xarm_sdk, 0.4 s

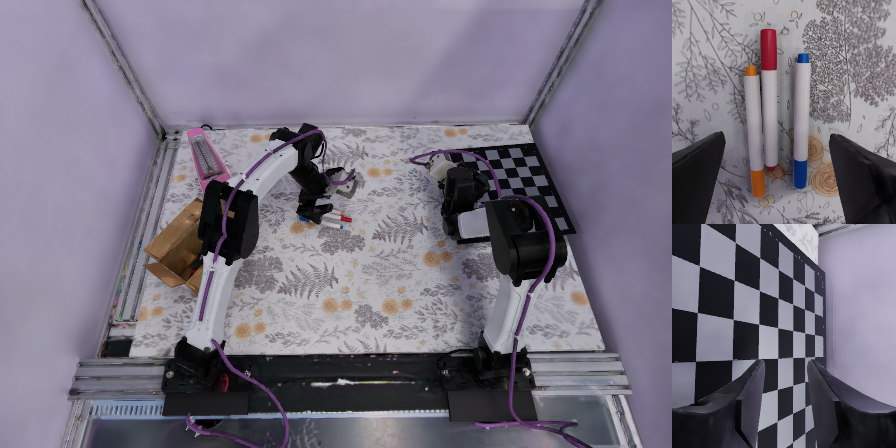R 479 -356 82, 86 -41 -32, 6 -53 85, 34. L 418 55 52, -15 -51 -85, -96 26 1, 77. Camera -169 14 958, 51 1 -86, 0 -100 -1
right.set_servo_cartesian([478.6, -355.9, 82.3, 110.4, -25.2, 55.3])
right.set_gripper_position(346)
left.set_servo_cartesian([418.1, 55.4, 52.5, 179.2, -32.1, -104.9])
left.set_gripper_position(778)

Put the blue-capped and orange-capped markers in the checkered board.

right.set_servo_cartesian([478.4, -355.8, 82.2, 110.5, -25.2, 55.2])
right.set_gripper_position(348)
left.set_servo_cartesian([420.8, 57.4, 29.5, 180.0, -31.7, -104.4])
left.set_gripper_position(791)
